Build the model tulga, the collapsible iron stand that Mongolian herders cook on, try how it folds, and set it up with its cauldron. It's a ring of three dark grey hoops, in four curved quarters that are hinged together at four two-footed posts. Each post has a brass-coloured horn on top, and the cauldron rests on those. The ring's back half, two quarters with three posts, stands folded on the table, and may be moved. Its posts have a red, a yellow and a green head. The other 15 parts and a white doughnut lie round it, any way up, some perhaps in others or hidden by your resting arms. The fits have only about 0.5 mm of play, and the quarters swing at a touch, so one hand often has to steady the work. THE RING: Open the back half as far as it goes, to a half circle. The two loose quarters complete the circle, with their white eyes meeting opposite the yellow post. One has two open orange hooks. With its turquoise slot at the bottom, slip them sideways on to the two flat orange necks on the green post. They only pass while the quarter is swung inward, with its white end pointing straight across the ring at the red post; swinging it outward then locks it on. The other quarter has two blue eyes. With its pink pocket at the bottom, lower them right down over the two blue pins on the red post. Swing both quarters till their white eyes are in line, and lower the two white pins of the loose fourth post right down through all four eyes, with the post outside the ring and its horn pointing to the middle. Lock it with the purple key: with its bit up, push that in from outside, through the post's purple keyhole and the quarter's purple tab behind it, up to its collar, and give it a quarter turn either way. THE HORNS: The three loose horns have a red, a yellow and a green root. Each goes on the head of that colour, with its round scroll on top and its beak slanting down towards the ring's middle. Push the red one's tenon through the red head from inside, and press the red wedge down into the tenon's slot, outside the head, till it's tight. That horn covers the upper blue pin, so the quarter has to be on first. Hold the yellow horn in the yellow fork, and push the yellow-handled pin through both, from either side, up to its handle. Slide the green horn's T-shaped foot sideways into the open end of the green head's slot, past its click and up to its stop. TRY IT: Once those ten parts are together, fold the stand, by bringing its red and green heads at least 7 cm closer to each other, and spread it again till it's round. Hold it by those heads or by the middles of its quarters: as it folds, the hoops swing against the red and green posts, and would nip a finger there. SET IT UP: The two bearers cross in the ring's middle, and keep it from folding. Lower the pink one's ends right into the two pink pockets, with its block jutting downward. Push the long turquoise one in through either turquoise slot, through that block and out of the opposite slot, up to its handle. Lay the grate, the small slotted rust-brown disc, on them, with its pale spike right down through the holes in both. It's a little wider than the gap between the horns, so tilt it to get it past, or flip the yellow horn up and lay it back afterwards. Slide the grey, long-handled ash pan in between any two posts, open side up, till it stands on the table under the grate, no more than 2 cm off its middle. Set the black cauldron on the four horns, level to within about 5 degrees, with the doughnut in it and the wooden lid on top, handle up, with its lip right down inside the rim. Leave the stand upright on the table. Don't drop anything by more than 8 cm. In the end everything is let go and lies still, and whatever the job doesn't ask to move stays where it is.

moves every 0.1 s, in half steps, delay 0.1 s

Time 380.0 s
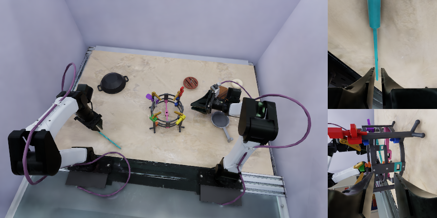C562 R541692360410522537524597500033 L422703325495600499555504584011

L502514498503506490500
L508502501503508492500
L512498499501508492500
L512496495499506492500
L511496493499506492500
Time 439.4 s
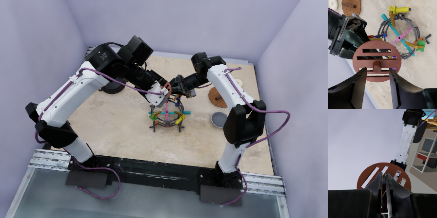C562 R502648348415549481532519407006 L500637343564577502441550436038

L509514505
L509516505
L506510503
L504504502
hold
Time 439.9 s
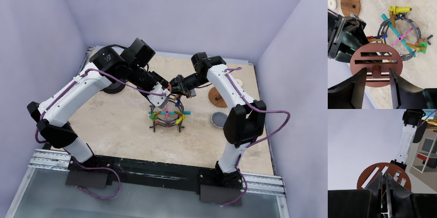C562 R502648348415549481532520407006 L502640344564577502441550437038

hold
hold
hold
hold
hold
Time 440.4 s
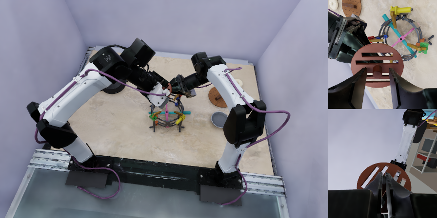C562 R502648348415549481532520407006 L502639344565576502442551437038

hold
hold
hold
L500502500500500500472
L500502500500500500472
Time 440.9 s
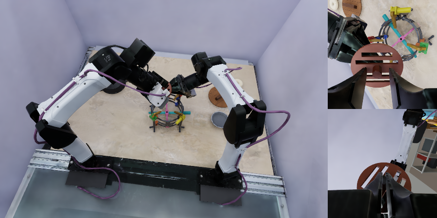C562 R502648348415549481532520407006 L502640344565576502442551437032

L500502500500500500479
hold
hold
hold
L500500500500500500505
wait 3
R500500500500500498517 L500500500500500500490
R500500500500502498517
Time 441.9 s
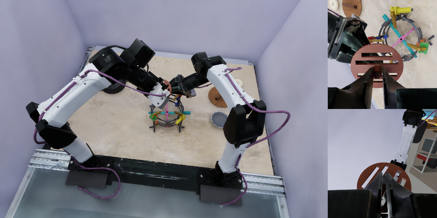C562 R502648348415549481532520407006 L502640344565576502442551437015

R500500498500500500515
R502504498
R510502499
R516502501
R520500500
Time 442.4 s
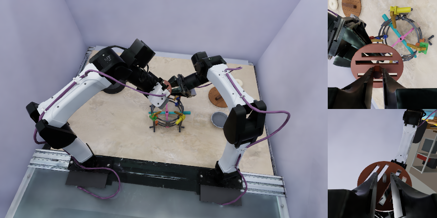C562 R502648348415549481532520407021 L502640344564576502442551437015

R522498504
R527498506
R527498506
R535502505498498498500
R541502508
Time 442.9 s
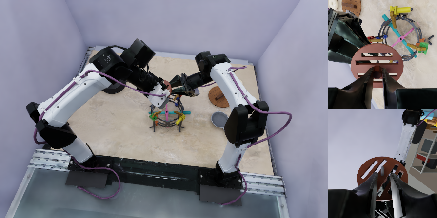C562 R506646348415549482532521407021 L502640344564576502442551437015

R547504514498496498500
R551506513500496500500
R553506507518492498500 L498498502
R554504499534486499500 L496500504502498502490
R561504486561478490500 L499518512503492512490
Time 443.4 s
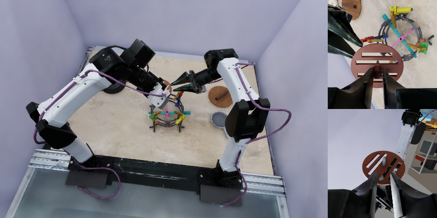C562 R515645352415550484533527409021 L502640344564576502442551437015

R570504475583472482500 L502536522506488522490
R585508462594466469500 L513568531509484535490
R596504449601460460500 L524598542513480549490
R605514444596454449500 L535616547517478557490
R611530445587452440500 L539620549522478558490
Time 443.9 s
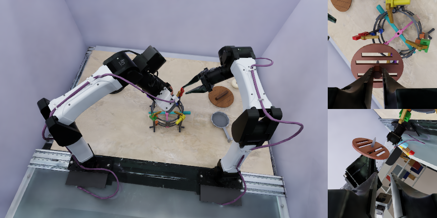C562 R528642347424565501551561440021 L506652347548587509435542436015

R616548453576448433500 L534602543520484546490
R618556457574446427500 L528584538519488532490
R621562463571444425500 L511564531514490517490
R623564466573442423500 L504552526509492505490
R626568472573442421500 L496544516505494506490
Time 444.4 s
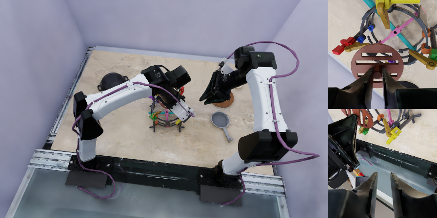C562 R546648337449585516584553486021 L512669351529594518430533436015

R627572480573442417500 L491532509501496506490
R619576485563448420500 L493510509
R610574490555454425500 L493508509
R588568494541466440500 L493508507
R570562493528476453500 L491508507
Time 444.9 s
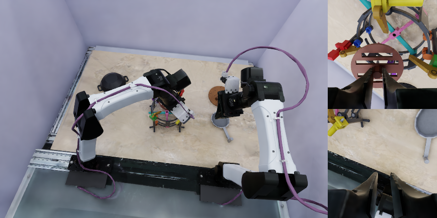C562 R562660328474591533595519523021 L512672351528594518430532436015

R549542505517486468500 L491508507
R536524515512492479500 L491508507
R524512522509496485500 L493508507
R520510520507498489500 L494506505
R518510516505500489500 L496504502
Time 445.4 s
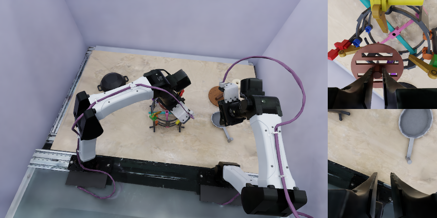C562 R567665325483591538594504533021 L511673351527595518430532436015

R516510517505500491500 L498504502
R513510513503502494500 L498504500
R509508509 L498504500
R507504505 L498504500
hold
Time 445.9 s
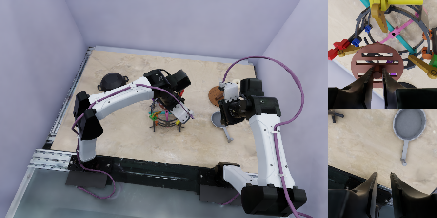C562 R569666327486591540595500532021 L511673351527595518430532436015

hold
hold
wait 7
L502512500
L502522502498498500490
L504532502
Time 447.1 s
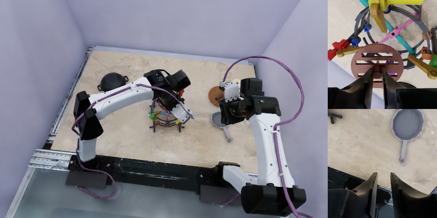C562 R569666328487591540595500532021 L510675351526595518430531435015

L504532502
L508534499
L510532495
L511526489
L511524485
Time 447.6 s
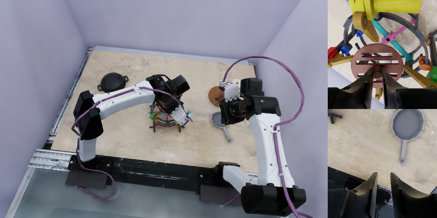C562 R569666328487591540595500532021 L510682351524596517431529434015

L511522485
L515516487501502494490
L511514491491502493490
L506512497483500494490
L510504499483500494490
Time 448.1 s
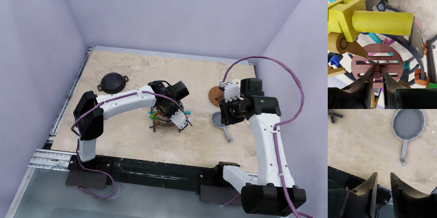C562 R569666327486591540595500532021 L510688349524596515431528434015

L510504501477502494490
L512498501469504495490
L514492499463504493490
L510490497459504494490
L505494487457508496490
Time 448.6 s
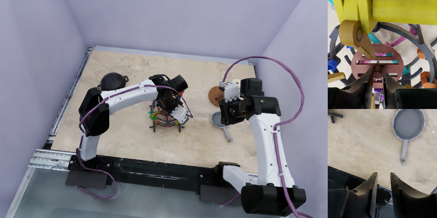C562 R569666327486591540595500532021 L510690353525597504434521428015

L504496480454510498490
L504498476453510496490
L502496476451510497490
L497494472462508498490
L499488470472508497490
